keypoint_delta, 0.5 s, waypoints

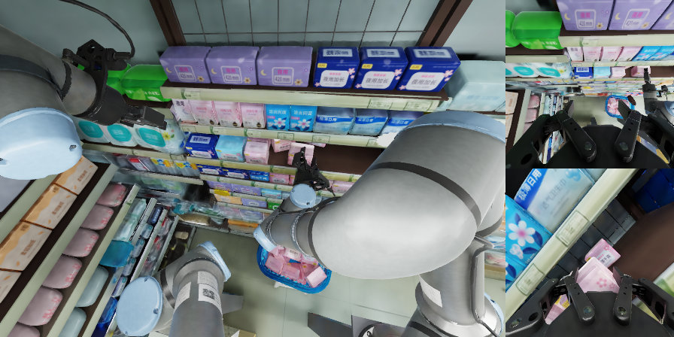R 170 694 517, 29 0 96, 66 73 -19, 72. L -295 337 370, 10 88 46, 98 0 -21, 88. Camera 764, -8 83 55, 100 10 0

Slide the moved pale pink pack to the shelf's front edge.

R470500504489498501496505502
